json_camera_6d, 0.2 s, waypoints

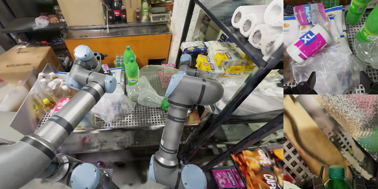R 384 -99 1236, 22 52 82, 76 44 -48, 49. L -256 -103 906, 2 27 96, 100 0 -2, 87. Camera 940, -2 -65 -76
{"right": {"position": [0.384, -0.099, 1.236], "rotation": [0.611, -0.732, 0.301, 0.760, 0.437, -0.482], "gripper": 0.049}, "left": {"position": [-0.256, -0.103, 0.906], "rotation": [0.005, -0.964, 0.267, 1.000, 0.000, -0.017], "gripper": 0.087}}

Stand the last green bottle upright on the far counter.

{"right": {"position": [0.385, -0.095, 1.241], "rotation": [0.612, -0.733, 0.297, 0.759, 0.439, -0.482], "gripper": 0.049}, "left": {"position": [-0.256, -0.102, 0.907], "rotation": [0.006, -0.963, 0.269, 1.000, 0.001, -0.018], "gripper": 0.088}}
